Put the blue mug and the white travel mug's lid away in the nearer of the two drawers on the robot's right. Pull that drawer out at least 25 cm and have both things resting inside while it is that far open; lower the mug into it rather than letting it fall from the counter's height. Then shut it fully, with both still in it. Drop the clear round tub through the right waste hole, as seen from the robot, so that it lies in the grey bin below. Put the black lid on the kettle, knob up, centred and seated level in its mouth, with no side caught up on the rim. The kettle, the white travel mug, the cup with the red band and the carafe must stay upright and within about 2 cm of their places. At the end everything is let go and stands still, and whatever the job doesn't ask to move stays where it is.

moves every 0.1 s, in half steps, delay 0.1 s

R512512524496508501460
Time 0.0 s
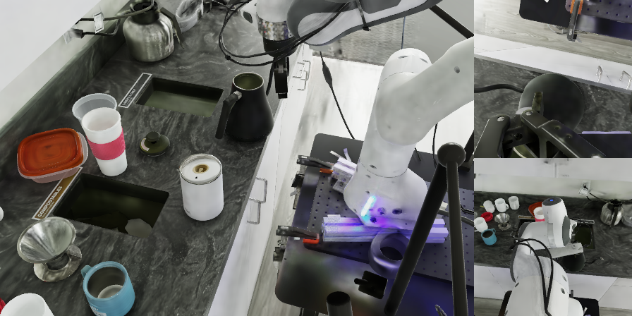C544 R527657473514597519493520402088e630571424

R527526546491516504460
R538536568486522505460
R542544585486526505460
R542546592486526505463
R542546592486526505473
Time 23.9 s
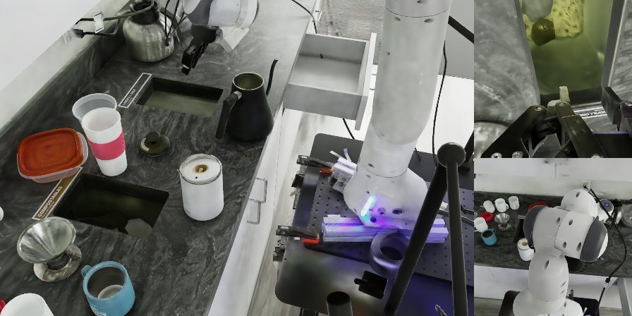C544 R459681526460592505466490407040e558562456

R401498482507502514500
R401502484507504514500
R398506485507504514500
R396508485507504512500
R394510484507504512500
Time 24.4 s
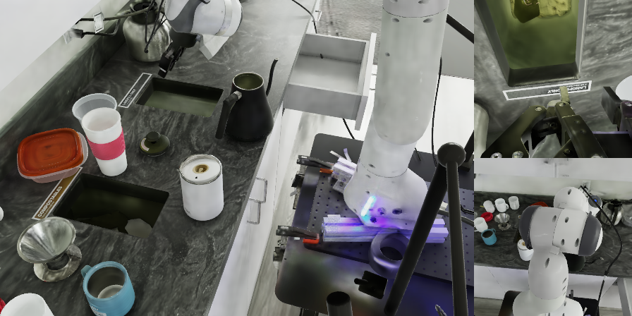C544 R444678516453588507469491405040e554563454

R394510484507504512500
R394512484507504512500
R393514484507504512500
R394516484505504512500
R418518499504504509500
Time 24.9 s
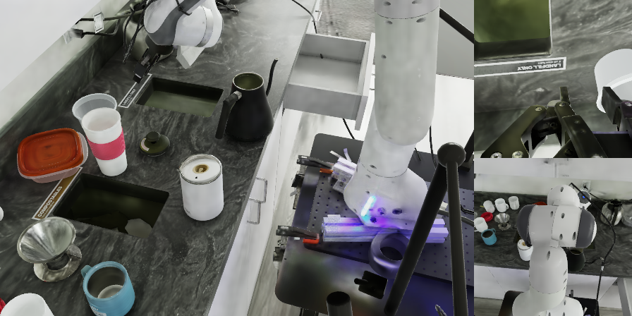C544 R430676508448585508472492405040e548566453

R425522503504504509500
R432522507504504507500
R434522507504504507500
R436522506502504507500
R442524507503506505500
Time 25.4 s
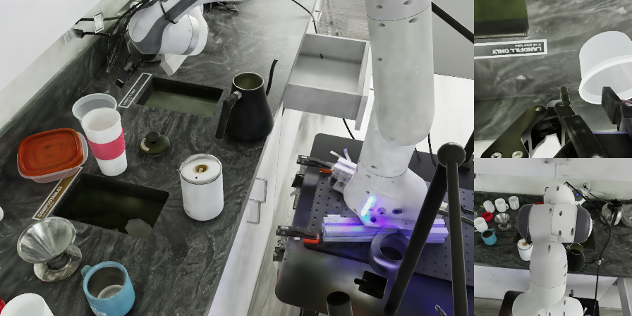C544 R419676503445583508474492404040e543569452

R449524511503506505500
R455522515503506505500
R460522518503506505500
R464524519503504503500
R464526519
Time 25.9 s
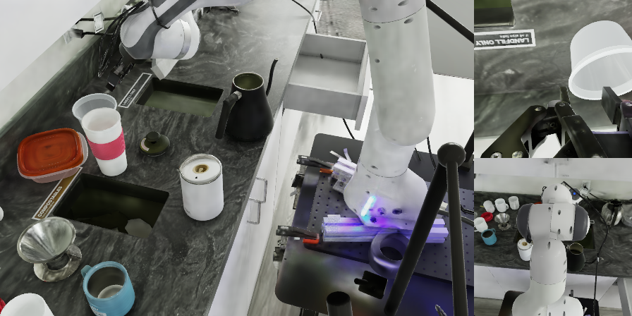C544 R414676500444582507474491404040e540571452

R464528519
R468526520
R474526522
R477524523
R479522523
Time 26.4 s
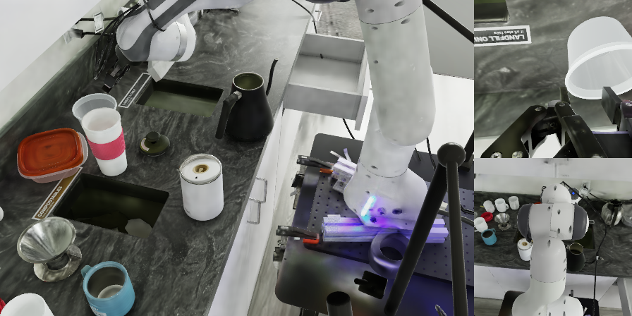C544 R412677500443582507475491404040e538572452

R481520524
R481520524
R484520523
R487516517
R491508510
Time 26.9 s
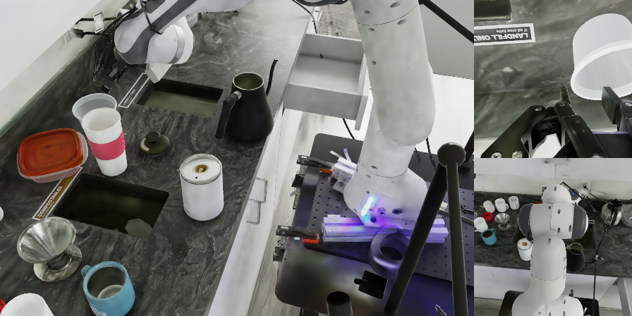C544 R410680502443582509473492404040e536574453

R495500503
R501494498
R503492497
R505494497
R507496498
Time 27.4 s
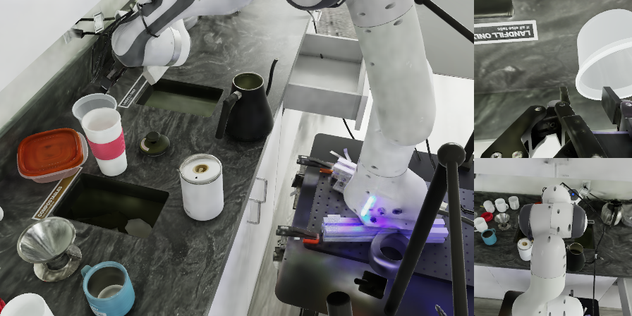C544 R408680503443581510472492404040e534575453

R507496498
R507496498
R507496498
R507496498
R507498496
R507500496
R507502496
R507502496
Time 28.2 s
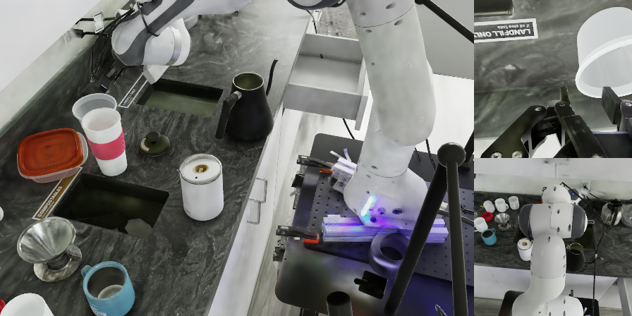C544 R408680503443581510472492404040e534575453

R505502497
hold
hold
hold
hold
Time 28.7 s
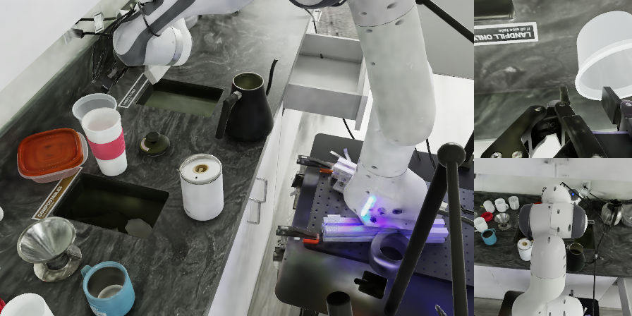C544 R409680503443582510472492404040e534575453

hold
R489528503
R478556506498498499500
R473568509
R467574516
R461570523
R460552525
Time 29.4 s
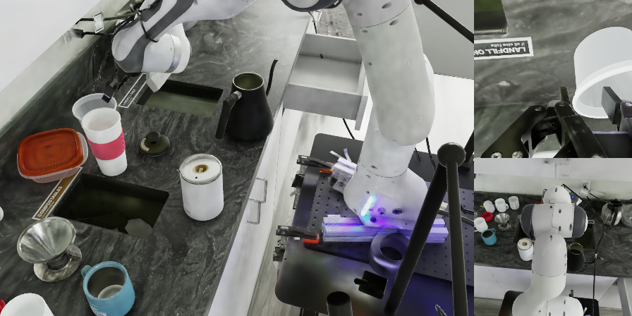C544 R409687501444583507474491404040e532577455

R463538523
R467524522501502504460
R470514519501502504460
R475508518501502504463
R477508517501502504473
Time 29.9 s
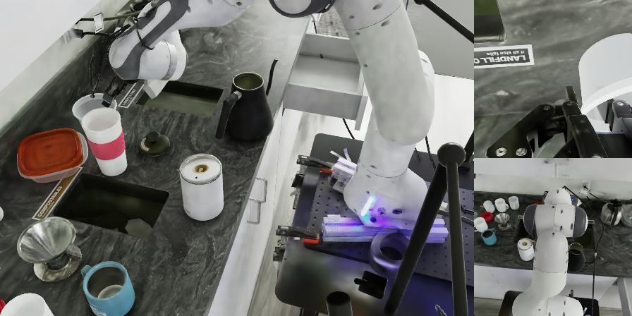C544 R407692502445583507474491404023e529581457

R477510517501502504482
R479510515501502504491
R483514516501502502494
R488516513502502501495
R494518509502502501495
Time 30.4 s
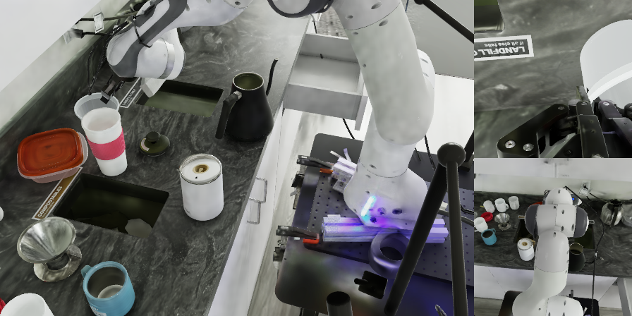C544 R405691503443582507474490404005e528582458

R498518506
R503518503
R504518501
R504516499
R510492503
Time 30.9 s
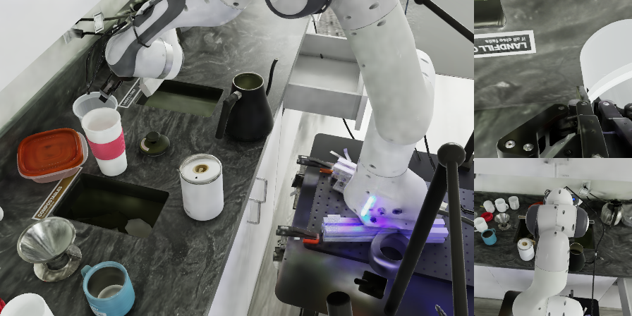C544 R404691504442581508473490404005e528583458

R515468506
R539464525
R562462539
R583462545
R599466547
R605470542
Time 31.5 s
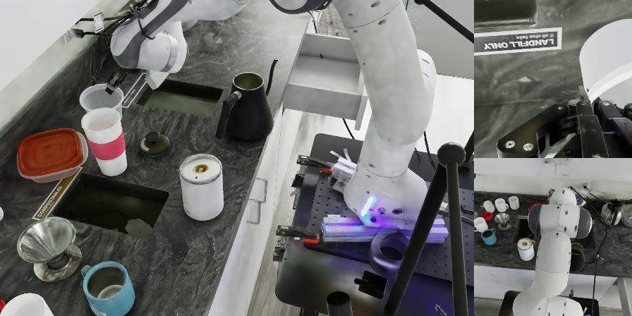C544 R408689513442581510472492404005e530581461

R604472538
R600476535497496497495
R597476534497496497495
R595478533495494497495
R592478535495494497495
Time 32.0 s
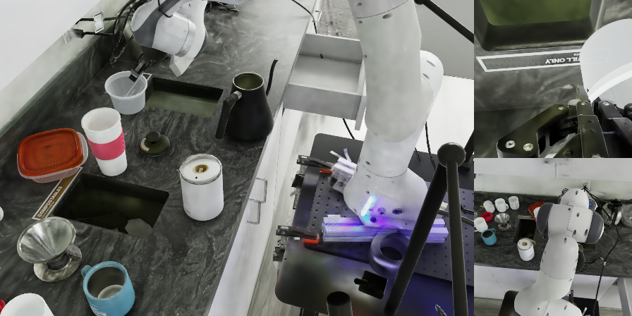C544 R423688527442581512471493404005e538577467

R592478537495494497495
R592480537494496498495
R591486532494496498495
R588490527494496498495
R581492521494494498495
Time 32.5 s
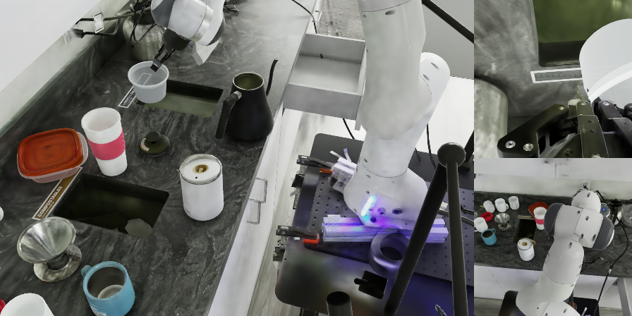C544 R437689540443581512471493404005e544575472

R566492509496494499495
R547502494496494499495
R530508479496496501495
R520514472494496500495
R515516473494496498495
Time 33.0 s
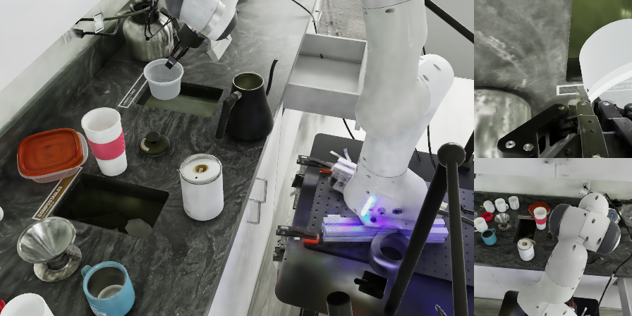C544 R445692546443581511472493404005e547575475

R514516479
R513516483
R512514485
R511512489
R509510490
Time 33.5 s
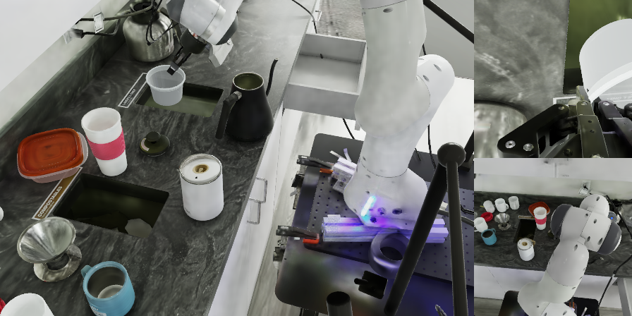C544 R446696544443582509473492404005e547576476

R506504491
R504498491
R504492493
R502490492
R502490492
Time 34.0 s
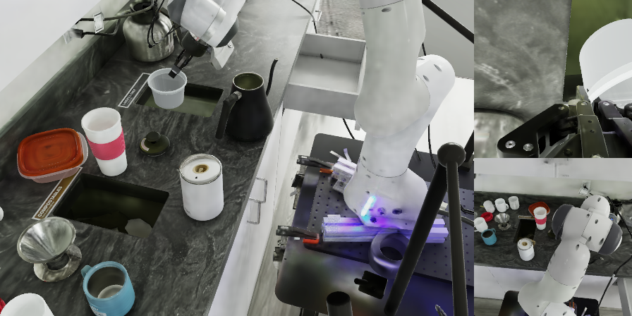C544 R447698544443582508473491404005e546576477

R502490494
R503490495
R505490495
R505490495
R505490495
R505492495
R506496493
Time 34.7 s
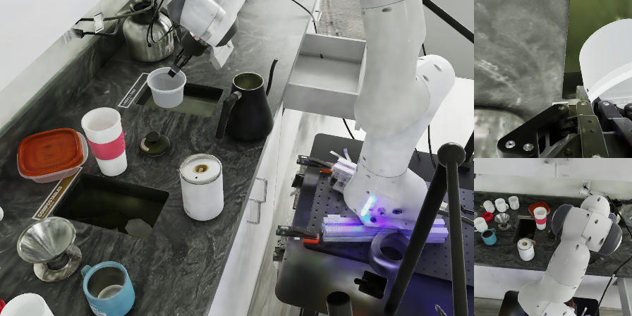C544 R447697544443582508473491404005e547576477

R506500493
R506502493
R503502495
hold
hold
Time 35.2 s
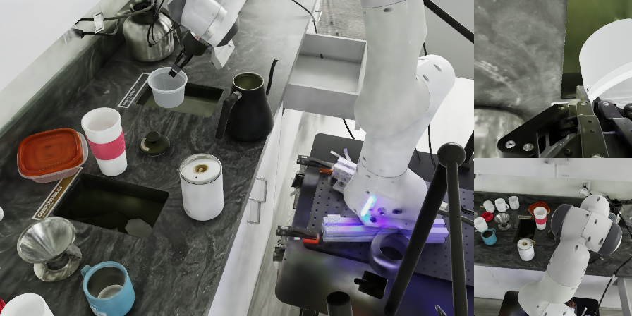C544 R448697543443582508474491404005e547575476

hold
hold
R498500499499500502533
R498500499499500502533
R500500500500500500531
R501500502502500501522
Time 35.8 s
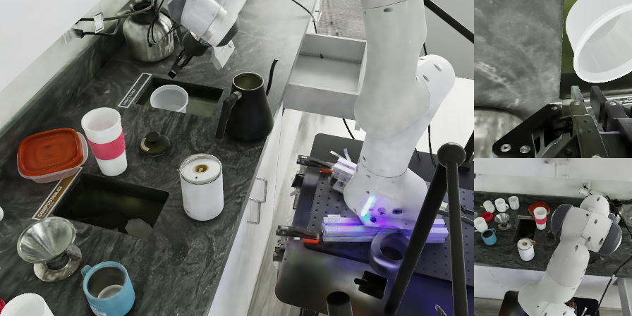C544 R447697543443582508473491404020e547575476

R501500504502500501513
hold
hold
hold
hold
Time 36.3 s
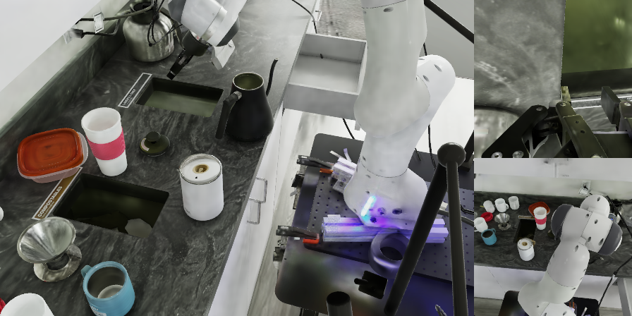C544 R448697543443582508473491404038e547575476

hold
hold
hold
hold
hold
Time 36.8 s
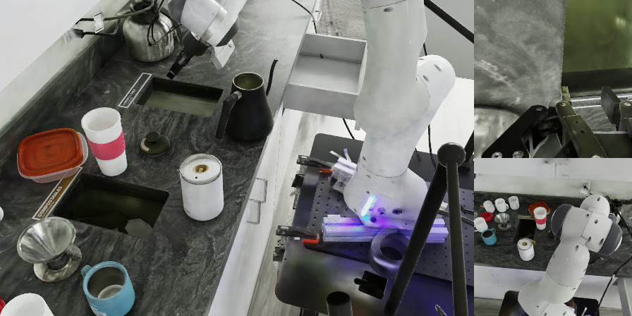C544 R448697543443582509473491404038e547575476

hold
R497478481497498495500
R493452463496498493500
R491450433495498488500
R490456404491498485500
R494468389491498481500
R502482383489498479500
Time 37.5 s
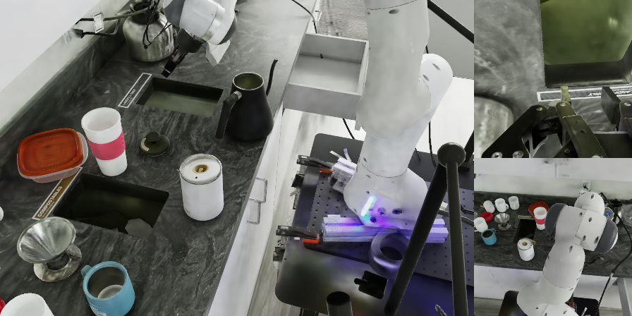C544 R444691536446584508474493404038e548572471

R507490386489498479500
R512494392489500479500
R516494394491500479522
R516494394492502477522
R516492394494502478520
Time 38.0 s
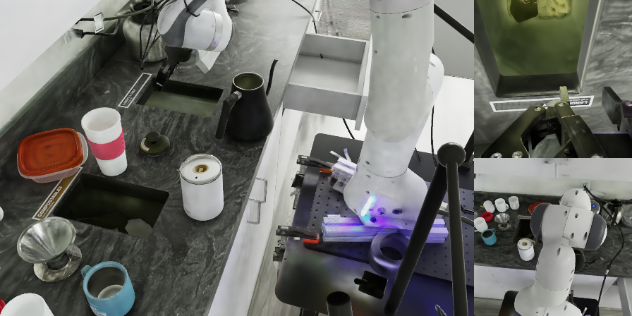C544 R442690515456590504476492403050e548568460

R516492394494502478510
R517490395495502478500
R517490397495502478500
R518490399497504479500
R516490401499504479500
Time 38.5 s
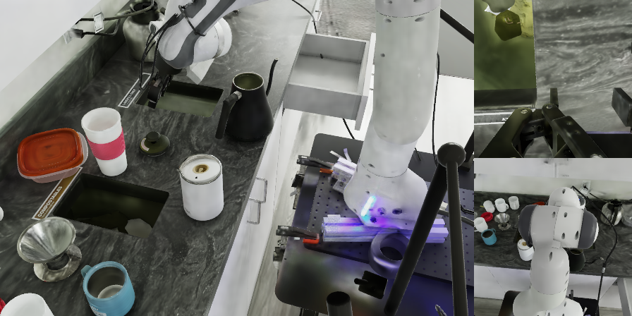C544 R442689497465594502476493403060e550565453

R517490405499504479500
R517492434500506484500
R517494444500506484500
R516496455502506484500
R516498457503506482500
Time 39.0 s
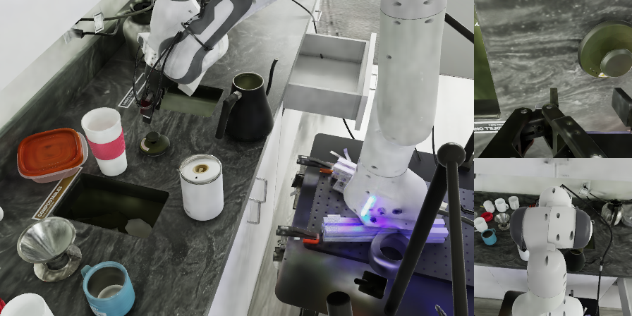C544 R442688480473596502476495403060e552564448

R513498458502506484500
R509496465502506486500
R509494475502506486500
R507494483501506488500
R505492489503506488500
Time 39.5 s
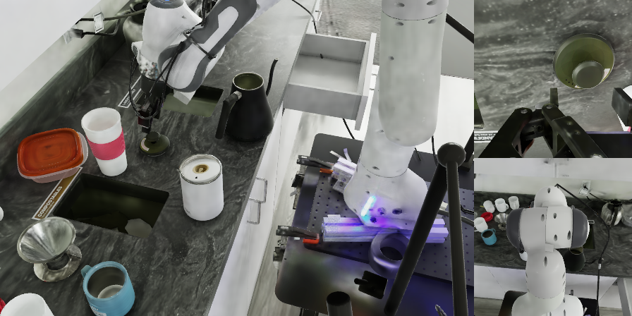C544 R442689473478597502476496403060e552563446

R504496491504506486500
R504500491504506485500
R504502493503506482500
R502502499504504486500
R498502506503504488500
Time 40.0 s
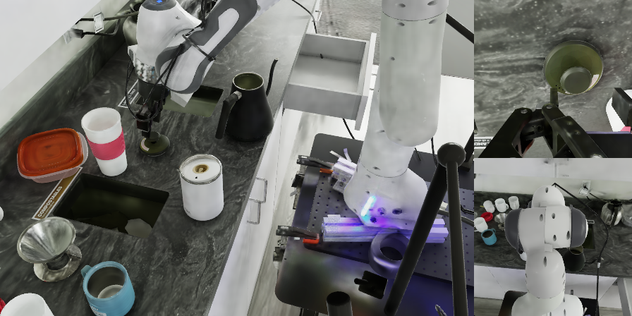C544 R443689469483598502475497403060e552563446

R497504510504506491500
R499504512504506491500
R497506510504506493500
R497506510504504493500
R496504507503504495500
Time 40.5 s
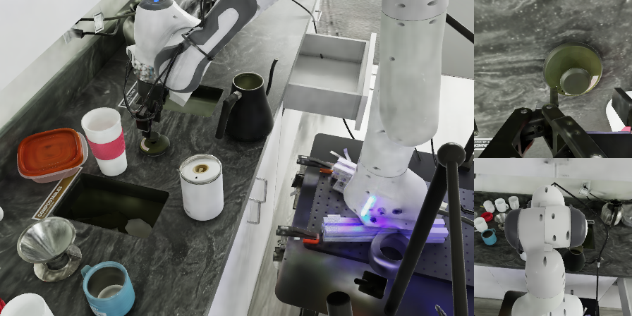C544 R443689469485599503474499403060e551563445

R497504505
R497502503
hold
hold
hold
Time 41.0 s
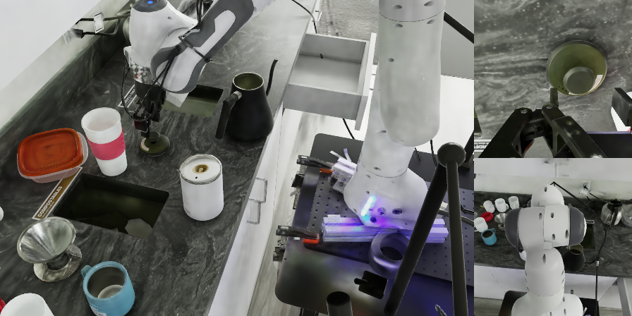C544 R442689470486599504473500404060e550564445

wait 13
R502512501
R502524501
R501532502
R497536503
R493538504
R488538505
